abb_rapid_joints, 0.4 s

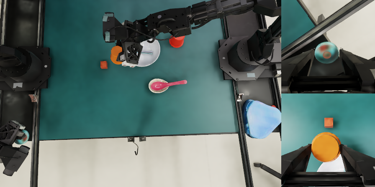R joints 0 12 9 3 30 -3, -1 59 145, 0 58 -81, 100 0 0, 48. L joints -86 -1 36 -1 50 -54, -311 448 68, -6 0 -100, -85 52 6, 44. Camera -276 -12 764, 19 -1 -98, -5 -100 0
T_ROB_R: MoveAbsJ [-0.4,12.5,9.2,3.2,29.8,-3.4], vmax, fine, tool0;
T_ROB_R: g_MoveTo 48.0;
T_ROB_L: MoveAbsJ [-85.8,-1.4,36.3,-0.6,49.9,-54.0], vmax, fine, tool0;
T_ROB_L: g_MoveTo 44.0;

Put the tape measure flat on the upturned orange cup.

T_ROB_R: MoveAbsJ [-0.8,12.7,9.0,3.5,29.8,-4.0], vmax, fine, tool0;
T_ROB_R: g_MoveTo 30.6;
T_ROB_L: MoveAbsJ [-87.7,-0.1,34.2,-0.6,53.6,-55.9], vmax, fine, tool0;
T_ROB_L: g_MoveTo 44.5;
